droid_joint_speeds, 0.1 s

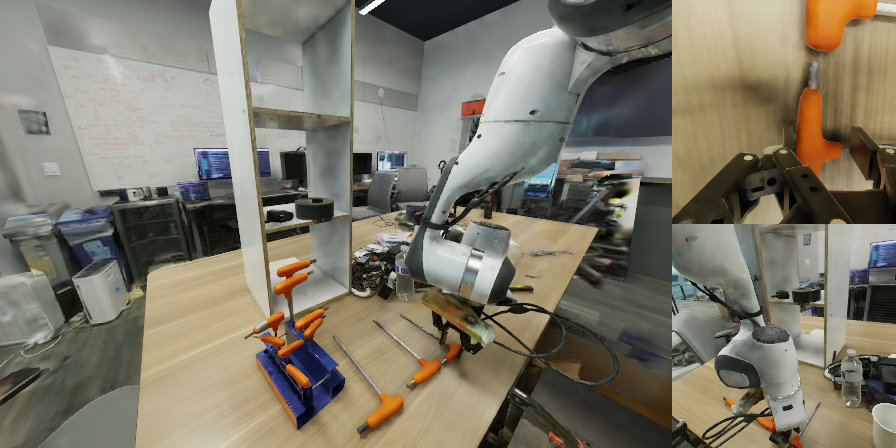R joints -15 24 3 -150 60 181 17, 373 -149 20, 10 1 -100, 100 1 10, 46. Camera 159 370 501, 78 -56 -28, -58 -81 -1

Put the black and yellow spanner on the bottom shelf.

[0.57, -0.37, -0.58, -0.23, -0.37, -0.26, 0.43, 0.48]
